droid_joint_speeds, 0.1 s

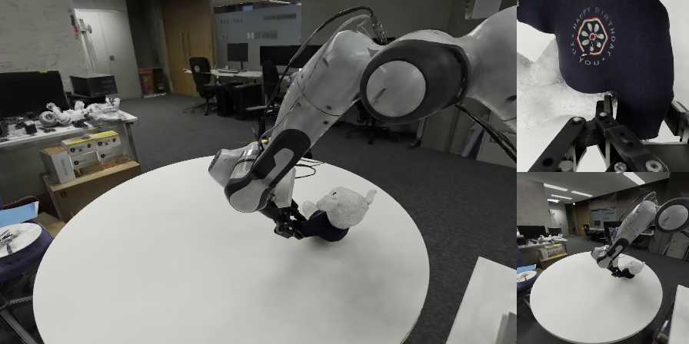R joints 11 52 -7 -86 -26 104 -5, 565 -74 49, -44 -55 -71, -49 81 -32, 53. Camera 153 519 579, 64 -64 -43, -72 -70 -3

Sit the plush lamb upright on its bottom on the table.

[0.00, 0.02, 0.00, 0.02, 0.01, 0.00, -0.01, 0.85]
